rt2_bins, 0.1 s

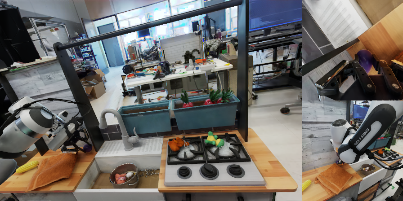R 741 186 30, 33 -25 -91, -73 55 -41, 36. Camera 236 -333 443, 90 25 -37, 18 -96 -21

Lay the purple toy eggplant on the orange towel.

0 126 129 137 130 131 129 255
